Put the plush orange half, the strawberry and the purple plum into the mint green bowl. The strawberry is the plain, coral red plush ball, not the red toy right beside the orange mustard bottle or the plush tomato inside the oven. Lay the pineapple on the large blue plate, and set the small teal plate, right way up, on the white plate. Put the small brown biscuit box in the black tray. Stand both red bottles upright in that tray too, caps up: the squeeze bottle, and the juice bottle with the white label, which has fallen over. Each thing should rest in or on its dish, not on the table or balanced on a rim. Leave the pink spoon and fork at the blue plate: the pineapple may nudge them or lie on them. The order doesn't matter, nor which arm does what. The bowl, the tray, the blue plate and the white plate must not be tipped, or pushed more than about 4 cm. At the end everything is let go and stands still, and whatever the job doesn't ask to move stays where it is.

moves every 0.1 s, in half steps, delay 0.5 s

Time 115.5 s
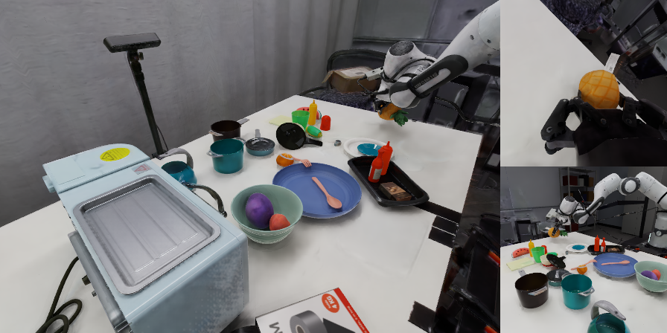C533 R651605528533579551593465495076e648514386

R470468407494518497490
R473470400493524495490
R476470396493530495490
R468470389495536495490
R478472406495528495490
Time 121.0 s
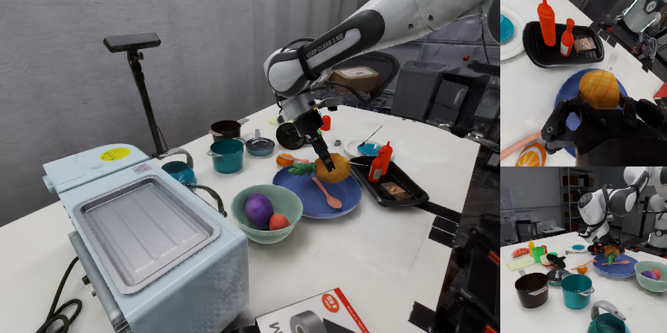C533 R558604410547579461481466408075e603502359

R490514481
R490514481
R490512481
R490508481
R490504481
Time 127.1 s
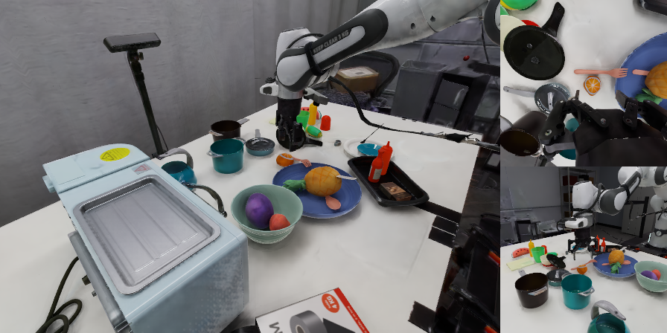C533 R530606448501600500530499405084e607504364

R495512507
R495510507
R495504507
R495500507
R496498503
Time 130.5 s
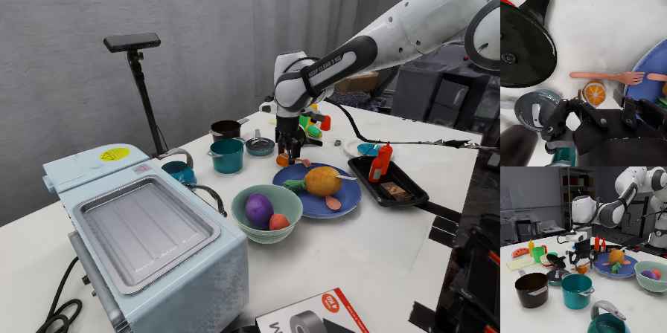C533 R530620448502600497532497405075e605511367

R493502509503500504460
R495502509503500504460
R495490507504500503460
R497476506502500502460
R500450502502500502460
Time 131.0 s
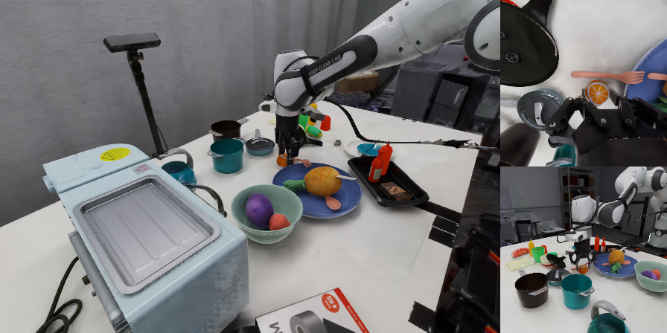C533 R530619448501600498532497405055e605511367

R502428500
R504436497
R509452491
R514472486
R517488482495500495490
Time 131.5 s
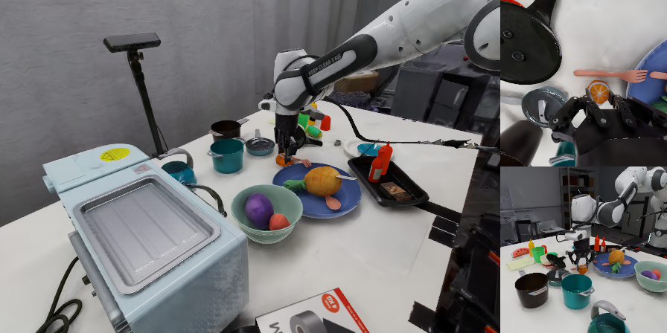C533 R529618449500600499532499405044e605511367

R517492482495500495490
R517492482495500495490
R514490486
R510490489
R507492493
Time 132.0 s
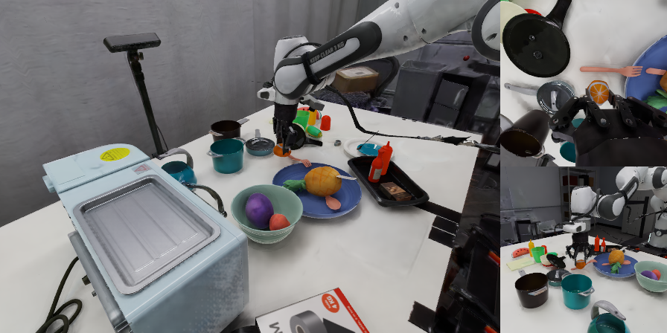C533 R527611452498600502532503405044e606508366

R505496495
hold
hold
hold
hold
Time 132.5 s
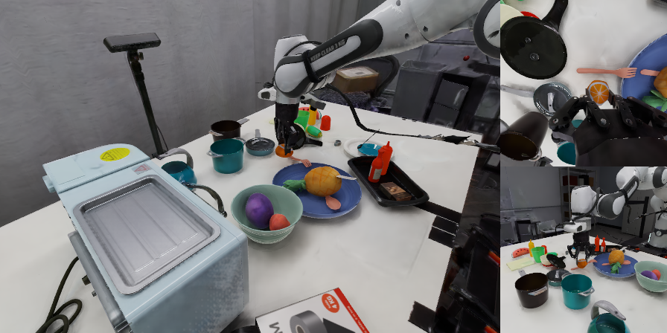C533 R529610450500600500532500405044e606507365

R496500503
R496500503
R496500503
R496500503
R496500503
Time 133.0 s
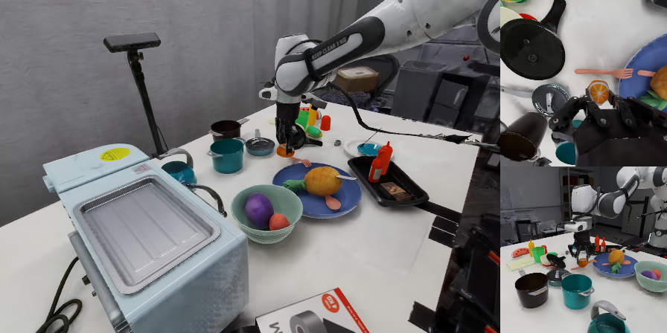C533 R530609449500600499532499405044e607506365

R496500503
R496500503
R496500503
R496500503
R496500503
R498502502
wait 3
R489488476500498502490
R482474451500496502490
R483472449
R485464429500490502490
R487462418500486502490
R489462404497482504490
R496470421498484502490
R501470419498480502490
R499470417499478504490
R494468406499474506490
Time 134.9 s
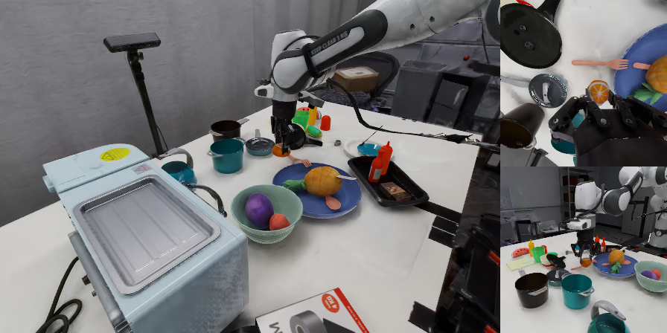C533 R525606443498600499535500406044e607503363

R500474423499480504490
R499472419497480504490
R497472415497478504490
R492470406497474506490
R498476423499480504490
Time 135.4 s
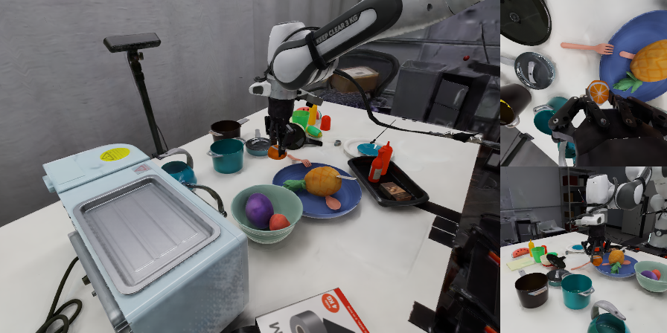C533 R520601430496600497545499411044e608495358

R498474421499480504490
R499472417499478506490
R494470406497474508490
R500476425499480506490
R500478421499478506490
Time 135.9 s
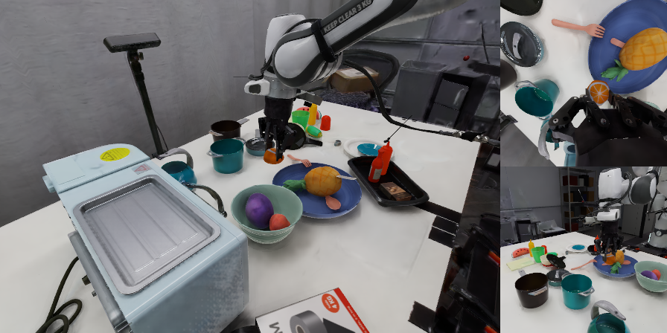C533 R516596416494600495556499417044e610488353

R501480417499478506490
R496482407499474506490
R502486426499480504490
R500494421499480504490
R499502417499478506490
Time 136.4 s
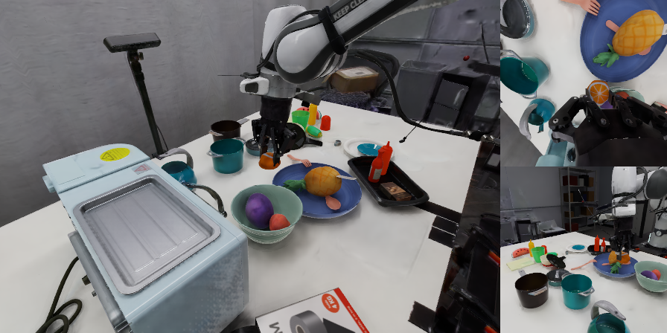C533 R512592402491599492566500425044e612482348

R496508407499474508490
R502506428499480506490
R502514428499480506490
R502520426499478506490
R497528415499476506490
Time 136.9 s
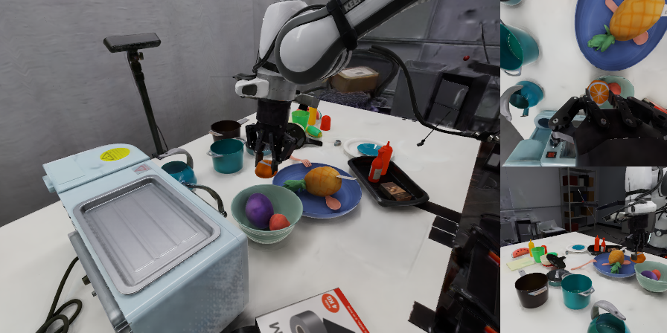C533 R509590389489599489575501434044e614479344

R501522434499480506490
R500536439499484504490
R501546448501486504490
R498556451501488504490
R497550459499490504490
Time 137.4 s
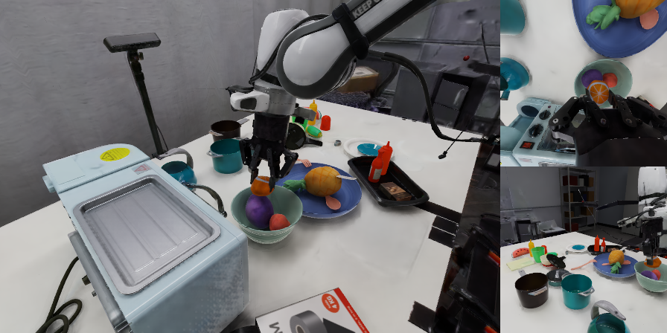C533 R507593375488598486583503445044e614477341

R498550471499492504490
R498546486500494502490
R499542492
R499538494
R499528496
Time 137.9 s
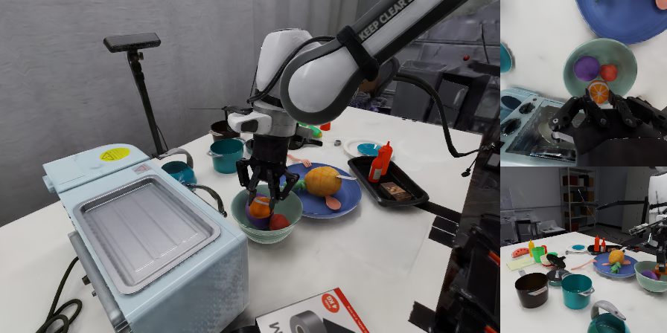C533 R506600364487598484588504452044e612478340

R498524498
R498522498
R500524498
R500526500
R500524500
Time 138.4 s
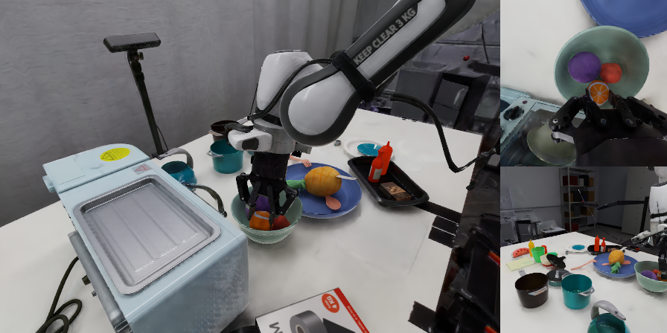C533 R506607361487598483588504454044e610480342

R500522500504496501490
R502518500504496501490
R502514500504496501490
R502512500504496501515
R502510500504496501515
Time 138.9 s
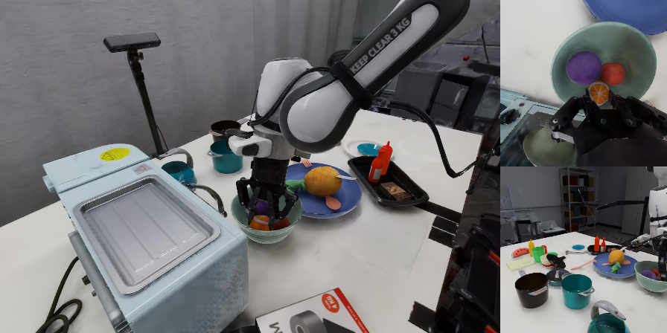C533 R505610361486597482588504453044e609482342

R502510500504496501515
R502510500504496501509
R504508503
R504504503
hold
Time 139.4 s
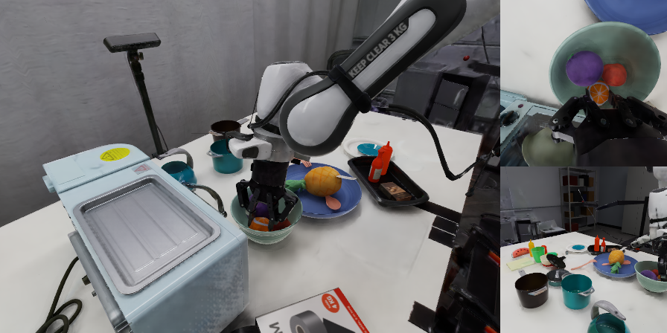C533 R505611361486597482588504453047e608482343

hold
hold
hold
hold
hold
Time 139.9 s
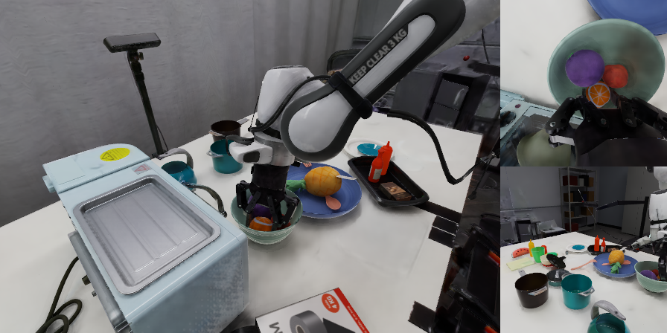C533 R505612361486598483589505455058e608483342

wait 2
R502474502
R505450505
R507410507
R513378508
R518352504497500496527
R519336496495500495527
R517336492494502497528
R516342488492502497518
R514374486492502497509
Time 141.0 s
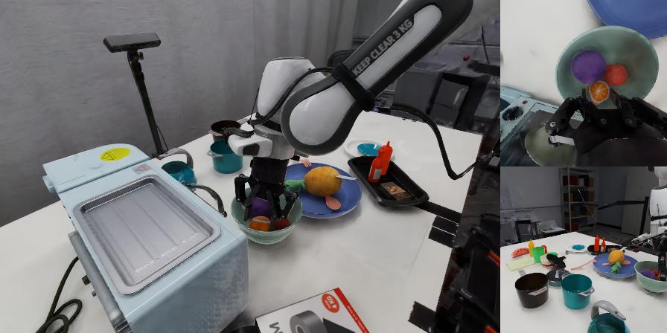C533 R505607363485598485589508456058e610480341

R512402485490500497500
R510444487490500497500
R506472487490500497500
R506490489490500497500
R504494488490500497500
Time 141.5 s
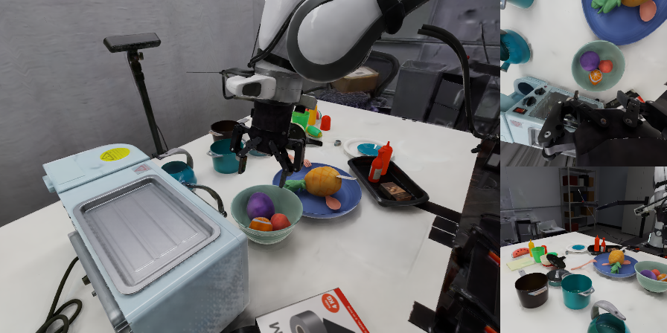C533 R506579365485598488589508456088e619471333

R504494488490500497500
R504494488490502497500
R501494492492500499500
R499496496
R496498497
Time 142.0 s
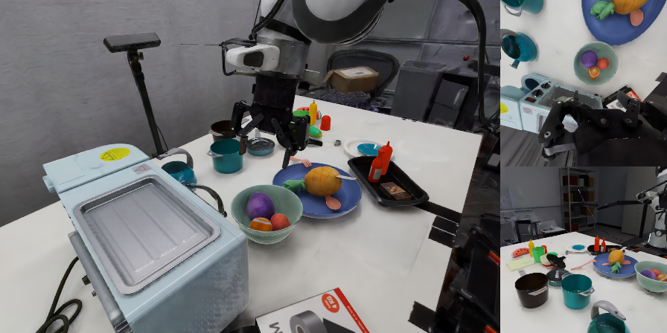C533 R506570364485598488589508456089e622468330

R496500499
R496502499
R496504499
R498504500
hold
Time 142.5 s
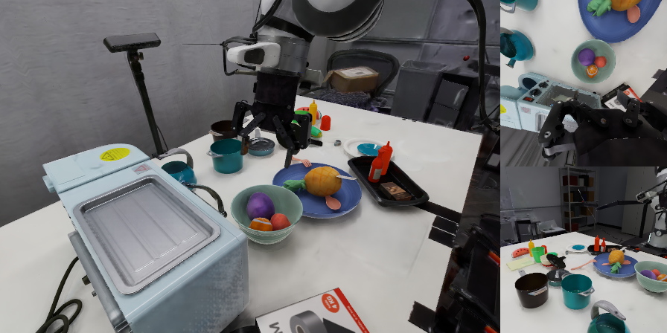C533 R507569363486598484589506455089e623468331

hold
hold
hold
hold
hold
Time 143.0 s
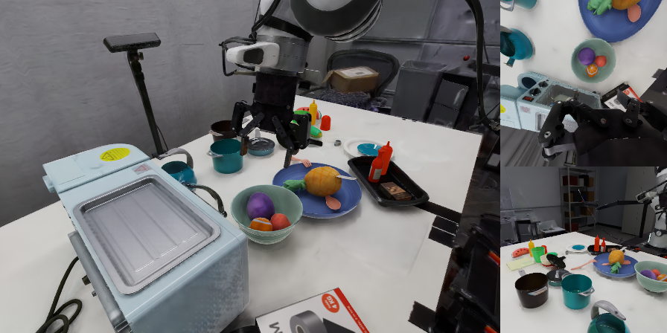C533 R507570363486598484589505456089e622469331

hold
hold
hold
hold
hold
